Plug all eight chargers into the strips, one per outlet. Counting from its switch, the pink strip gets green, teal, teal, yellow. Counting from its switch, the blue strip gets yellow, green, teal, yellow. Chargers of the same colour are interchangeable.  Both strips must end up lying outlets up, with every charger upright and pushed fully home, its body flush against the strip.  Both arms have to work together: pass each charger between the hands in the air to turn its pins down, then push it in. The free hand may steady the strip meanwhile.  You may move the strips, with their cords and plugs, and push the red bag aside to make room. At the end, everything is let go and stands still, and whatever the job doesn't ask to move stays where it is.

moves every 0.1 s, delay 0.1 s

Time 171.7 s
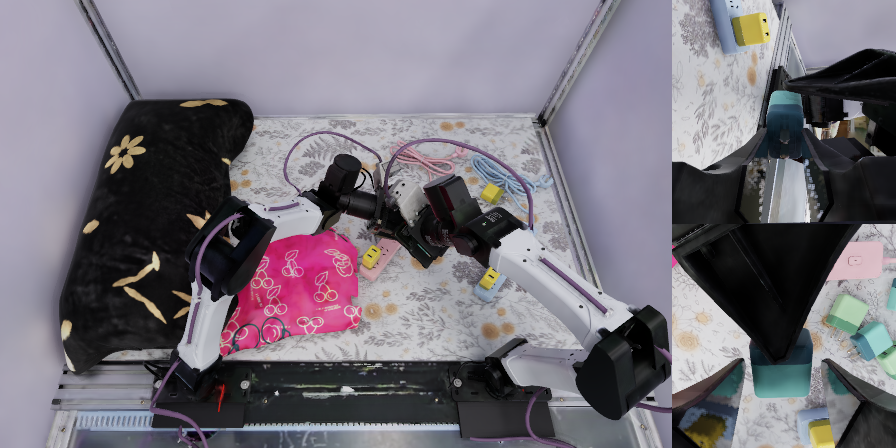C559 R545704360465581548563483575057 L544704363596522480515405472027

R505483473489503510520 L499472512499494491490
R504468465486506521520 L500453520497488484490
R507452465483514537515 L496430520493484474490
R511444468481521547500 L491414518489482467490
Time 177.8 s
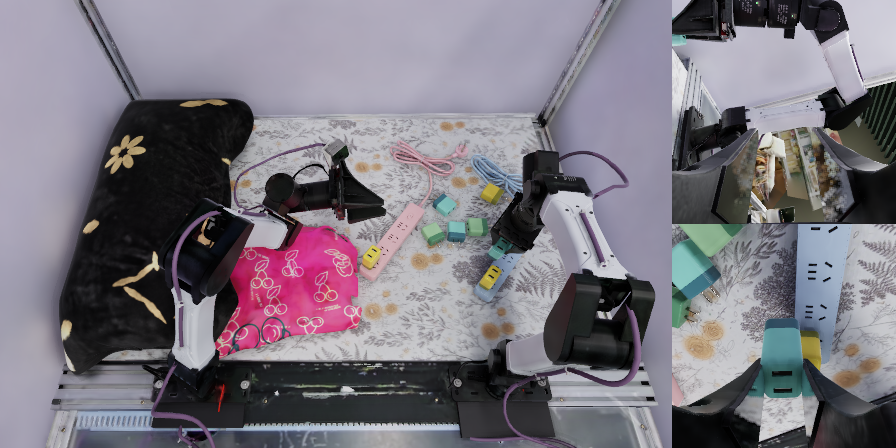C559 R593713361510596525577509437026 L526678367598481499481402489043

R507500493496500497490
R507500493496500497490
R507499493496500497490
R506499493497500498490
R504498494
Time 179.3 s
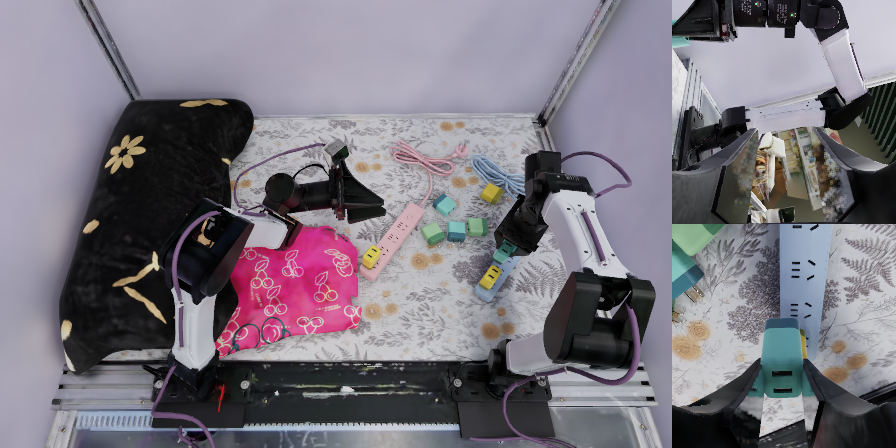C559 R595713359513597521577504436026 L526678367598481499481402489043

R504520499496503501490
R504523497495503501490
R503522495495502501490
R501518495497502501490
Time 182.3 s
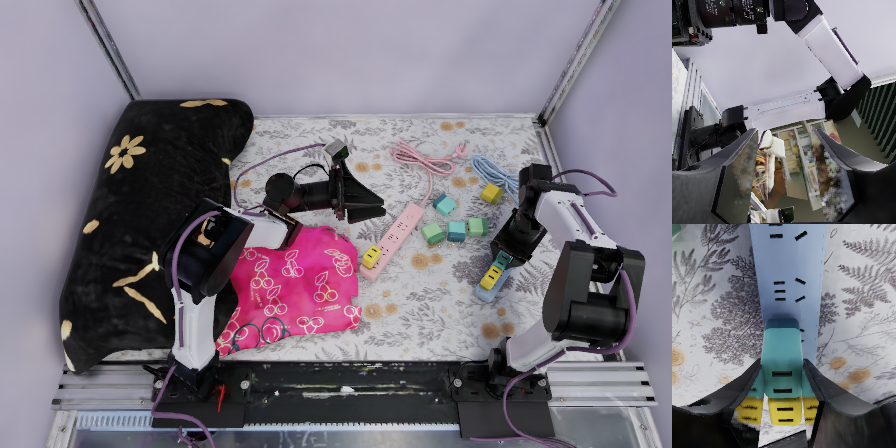C559 R596726358511599510575499434026 L526678367598481499481402490043

R497520478489499501490
R497520478489500501490
R497520478489499501490
R498520478489499501490
R497520478489499501490
R497520478489499501490
R497520478489499501490
R497520478489499501490
R499508489494500500518
R501496500499500499518
R500492493496501500516
R499484489495501500500
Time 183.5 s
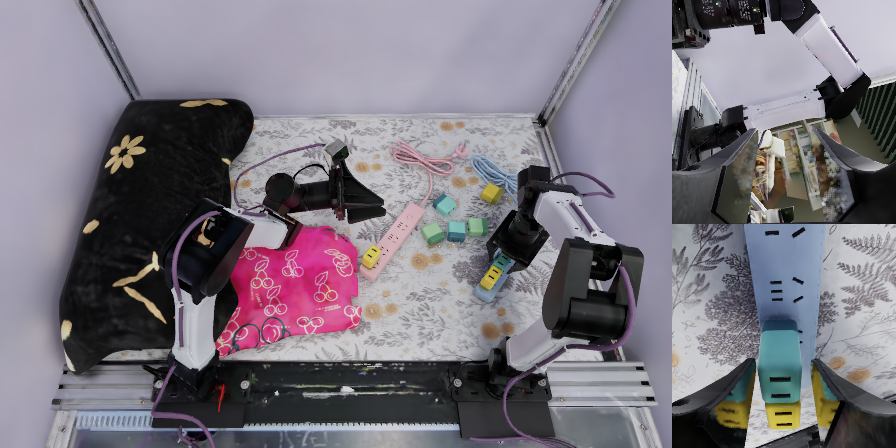C559 R596727357510599508575498434043 L526678367598481499481402490043

R498468497496514499515
R498454507497527497515
R495455533500545493511
R491468549500558490500
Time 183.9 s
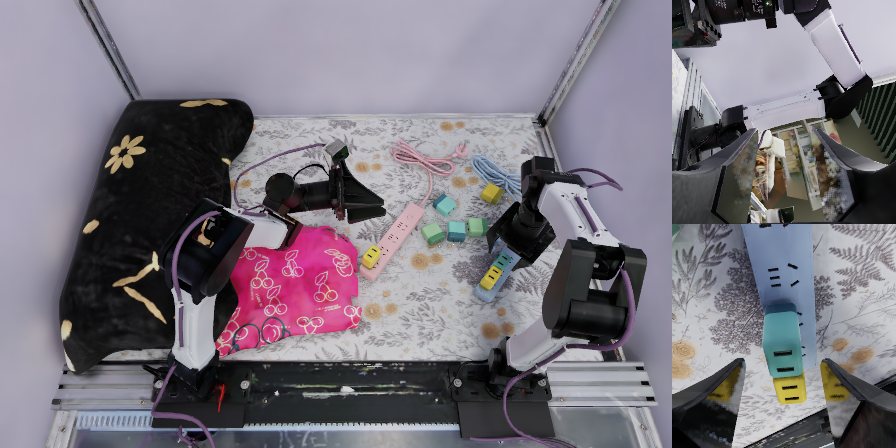C559 R596719360512599506564497423057 L526678367598481499481402490043

R483492559500562489500
R480507563502563488500
R485517553504549487500
R490521544506535487500
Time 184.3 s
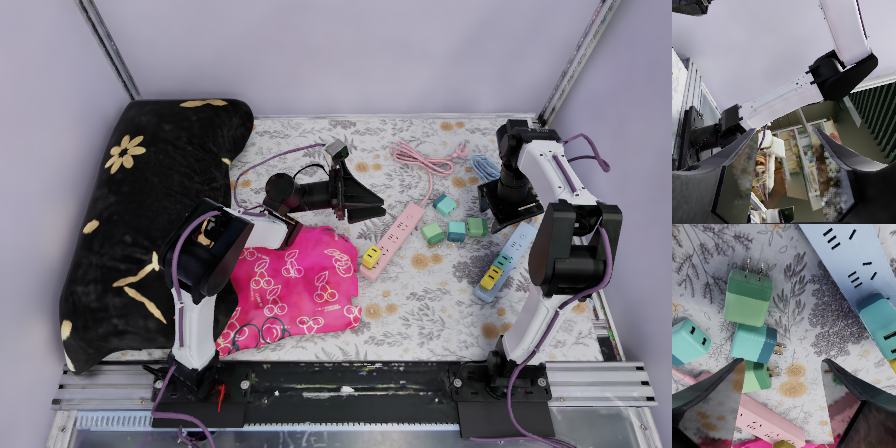C559 R590719384523597500511497401058 L526678367598481499481402490043

R498518519503521489500
R503512505501512492500
R504503499501506494500
R504501496500503495500
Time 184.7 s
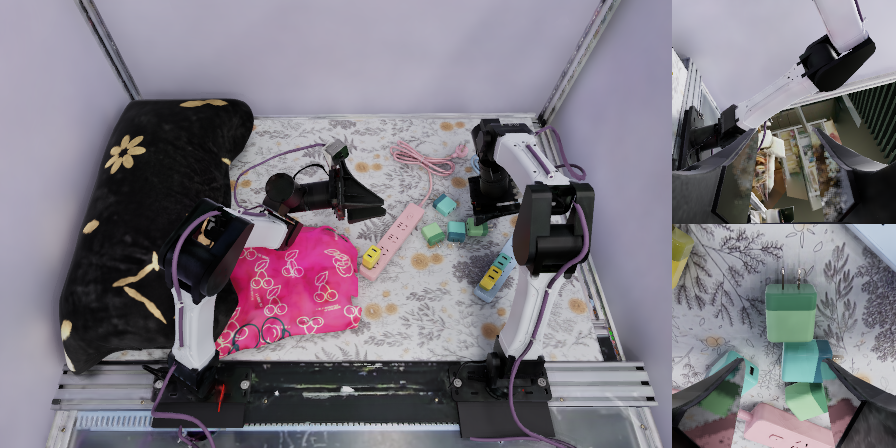C559 R589725389529596497493499400058 L526678367598481499481402490043

R503501494498501496500
R502499494498500496500
R501498495498499497500
R501498495498499497500
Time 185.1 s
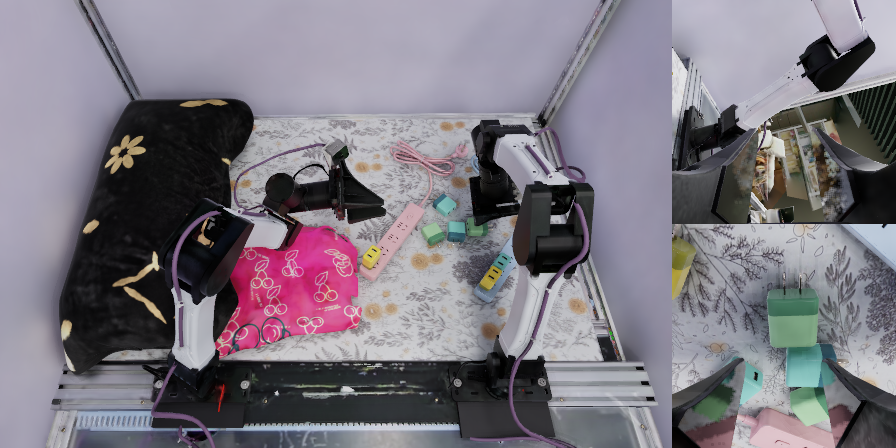C559 R589726389530595497492499400058 L526678367598481499481402490043

R501498495498499497500
R500498495498499498500
R500498495
R500498495
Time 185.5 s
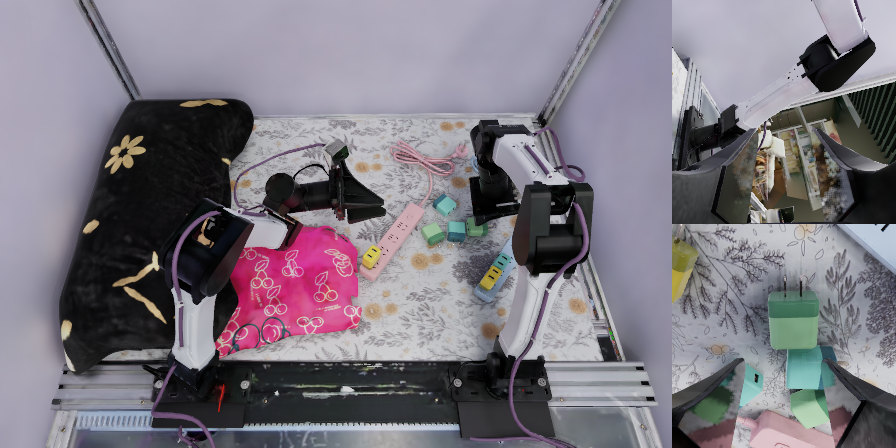C559 R590726389532595497492499400058 L526678367598481499481402490043

R500499495
R500499496
R500499497
hold
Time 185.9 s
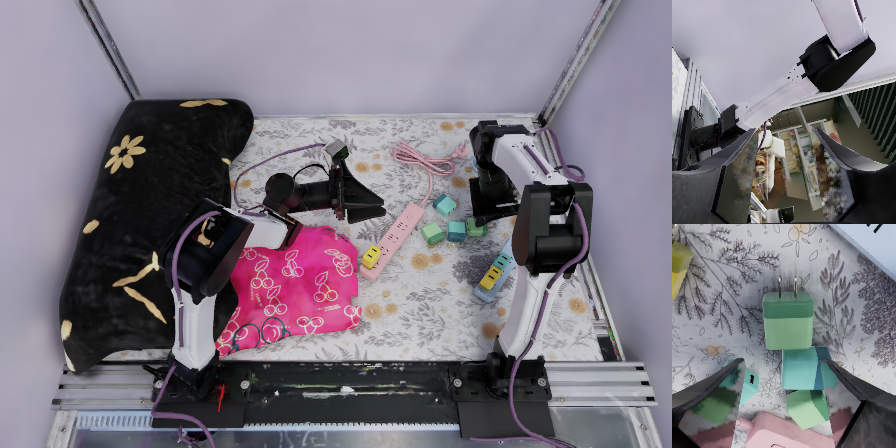C559 R590725388533594496492498400058 L526678367598481499481402490043

hold
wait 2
R502503502502498499500
R504507504503496499500
R507518504504496499500
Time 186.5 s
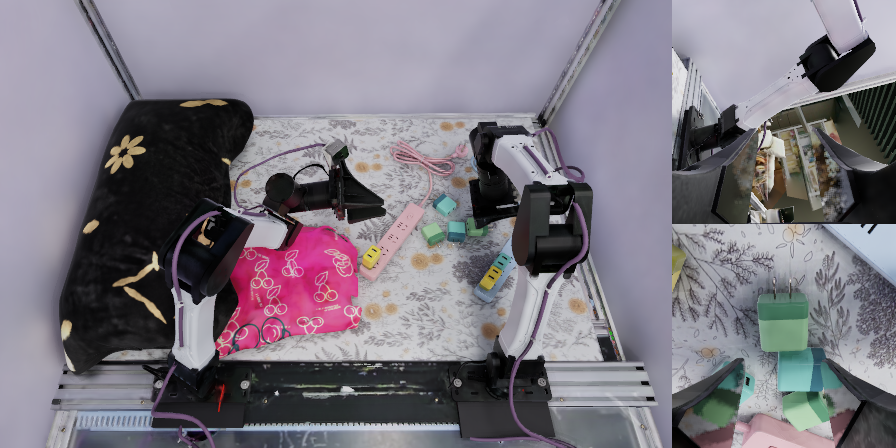C559 R590727387533594494492496400058 L526678367598481499481402490043

R509525507505497499500
R509523507505498499500
R509518509505499499500
R509513508504499499500
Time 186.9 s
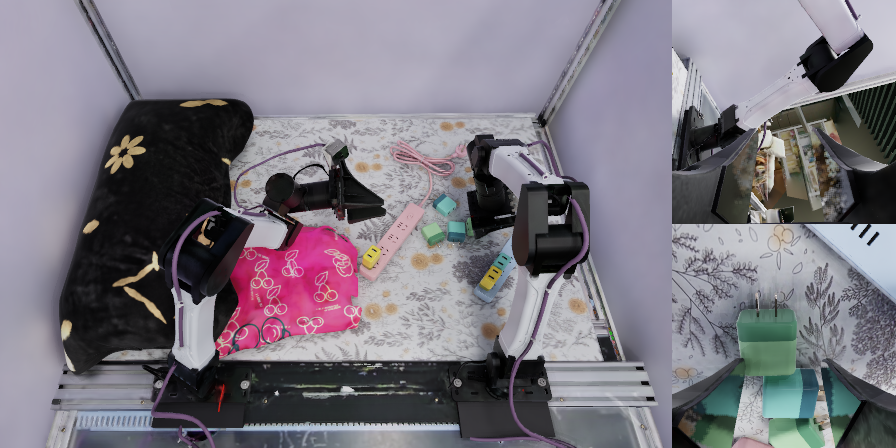C559 R590734385534594494495496400058 L526678367598481499481402490043

R508510507503500500500
R506506508503499500500
R505504508503499500500
R504504507
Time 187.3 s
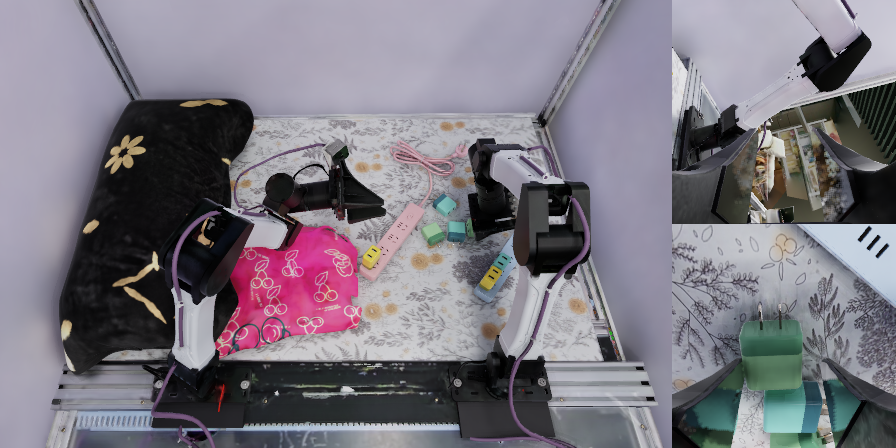C559 R591736385534594495495496400058 L526678367598481499481402490043

R504503507
R504503507
R504503506
R503502504
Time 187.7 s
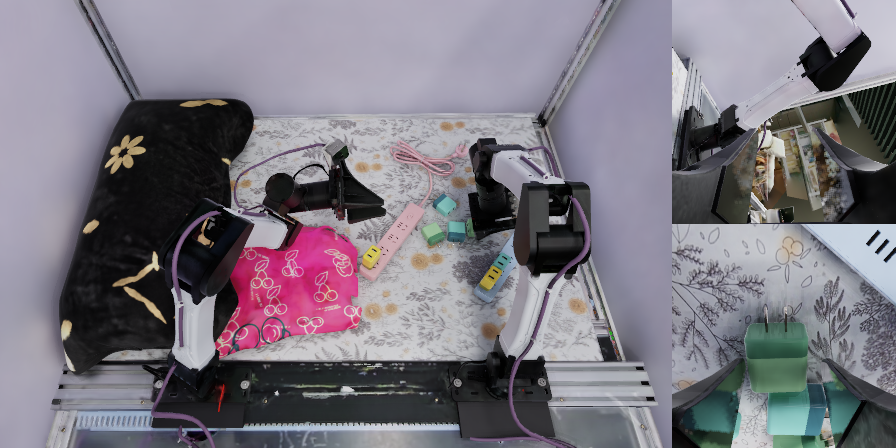C559 R592736386534594496495498400058 L526678367598481499481402490043

R501502502
R500502500
R500502500
R500502499
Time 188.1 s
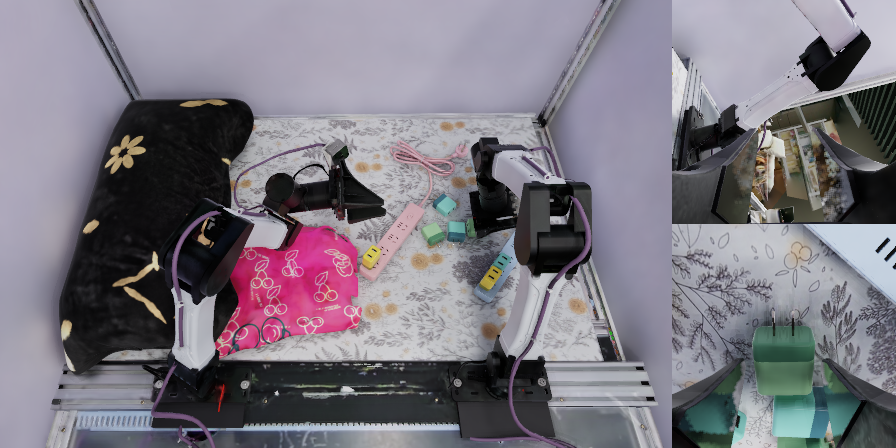C559 R592736386534594498496499400058 L526678367598481499481402490043

R499502499499500500469 L508521504500500510526
R500501499499501500469 L515541507500501519526
R500500499500501500477 L523551502504506526519
R500499499500501500486 L529549494509511529500
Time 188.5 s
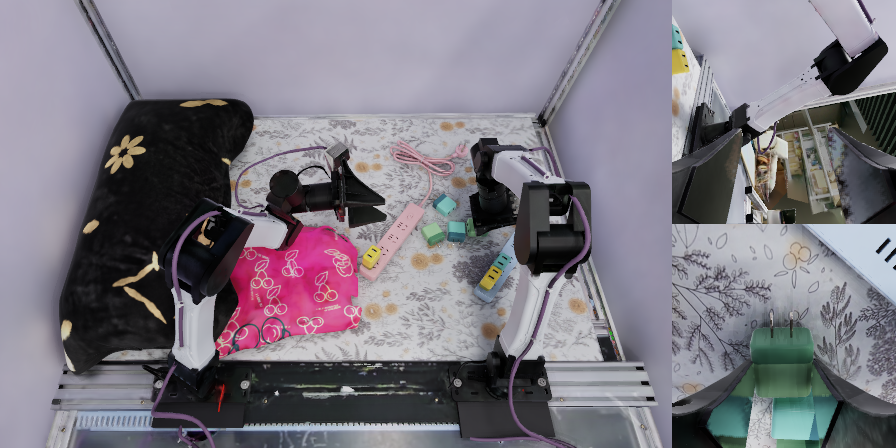C559 R592737386534594497496499400041 L528684369599490501490401492068

R499495494497500500486 L526541480512518528500
R499490488494500500486 L520538468513522527500
R494474491495492502490 L517526465512522522500
R489457495497484504490 L517512465512521516500
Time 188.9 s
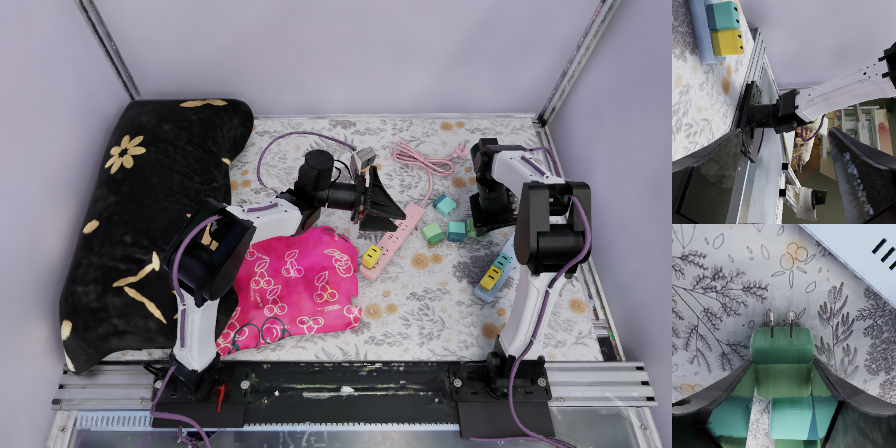C559 R592736385534594495496496400041 L537695366598516489514403482069

R475446496502467507490 L521504468510517509500
R463438491506453511490 L524504471507514504500
R451437479507442512490 L517509479503509502500
R447443470507435511490 L511511489501506502500
